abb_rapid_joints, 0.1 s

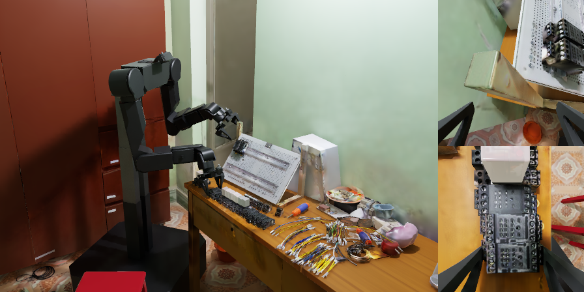R joints -8 -5 32 -83 7 -68 72, 373 -113 20, 34 -26 -90, -61 -80 1, 69. L joints -5 -19 -5 125 2 -14 -66, 373 216 205, 78 -3 -62, -35 -85 -39, 99. Camera 970 -1741 874, -31 89 -34, 94 33 0
T_ROB_R: MoveAbsJ [-7.6,-4.9,31.5,-83.3,6.6,-68.3,71.5], vmax, fine, tool0;
T_ROB_R: g_MoveTo 68.7;
T_ROB_L: MoveAbsJ [-4.9,-19.4,-5.4,124.9,1.9,-14.0,-65.6], vmax, fine, tool0;
T_ROB_L: g_MoveTo 98.7;

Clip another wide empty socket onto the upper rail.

T_ROB_R: MoveAbsJ [-7.9,-4.9,31.6,-83.3,7.0,-68.3,71.9], vmax, fine, tool0;
T_ROB_R: g_MoveTo 55.3;
